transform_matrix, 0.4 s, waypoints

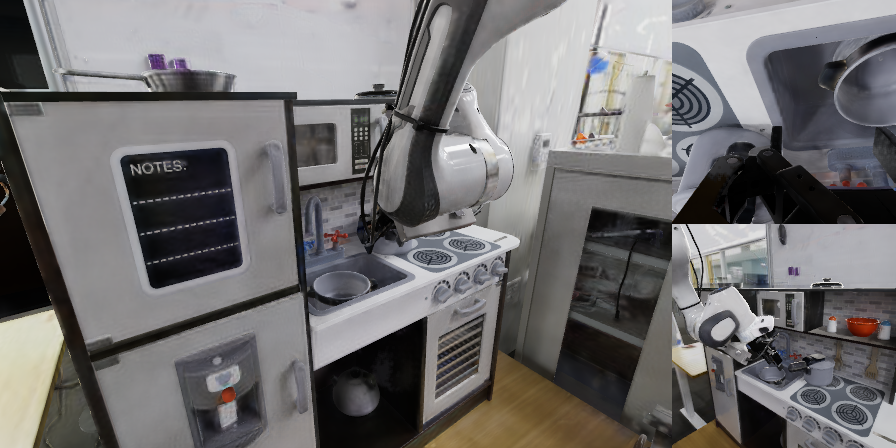R 637 -80 78, 52 -14 -84, 23 97 -3, 69. Camera 165 344 331, 80 -52 -31, -56 -83 -4
matrix: -0.827 0.226 0.515 0.637 0.176 0.974 -0.145 -0.080 -0.534 -0.029 -0.845 0.078; gripper: 0.069

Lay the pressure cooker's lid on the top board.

matrix: -0.684 0.298 0.666 0.637 0.195 0.954 -0.227 -0.140 -0.703 -0.025 -0.711 0.148; gripper: 0.088
